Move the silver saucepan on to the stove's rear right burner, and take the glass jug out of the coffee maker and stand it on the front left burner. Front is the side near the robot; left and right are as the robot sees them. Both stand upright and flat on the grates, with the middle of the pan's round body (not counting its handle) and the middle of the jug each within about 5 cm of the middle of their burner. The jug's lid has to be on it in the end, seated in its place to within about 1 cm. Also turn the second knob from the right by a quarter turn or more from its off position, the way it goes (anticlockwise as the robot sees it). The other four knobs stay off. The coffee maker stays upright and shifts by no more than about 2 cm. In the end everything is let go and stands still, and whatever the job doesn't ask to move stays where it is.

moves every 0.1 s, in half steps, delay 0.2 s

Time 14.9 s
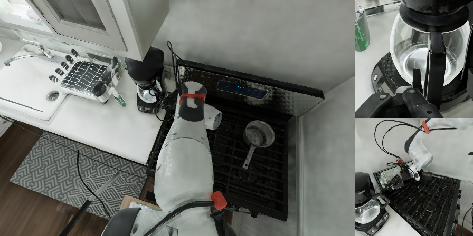C567 R481675357437548561570501572046e499574225

R493496508
R499496502
R499496502
R497496501
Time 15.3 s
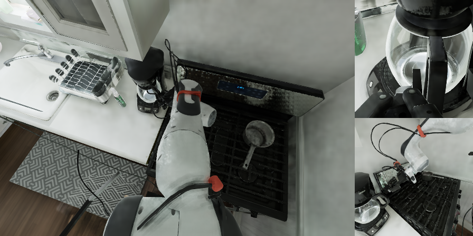C567 R478677361437547561570501572046e499576229

R497496501
R497496501
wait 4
R485510512
R472522526500502500500
R466532537498504499500
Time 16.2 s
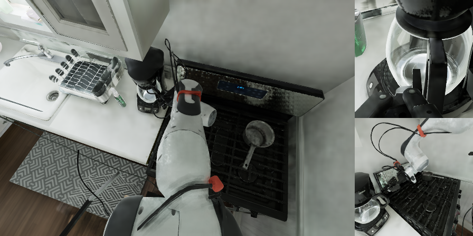C567 R477676361436547561569501572046e499577230

R468530536
R485512520
R490510518500502500494
R488512517500504500494
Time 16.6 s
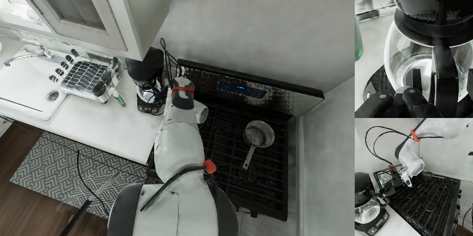C567 R471681367437547562570501571046e499580235

R482518521
R487514514
R493508513
R494508511
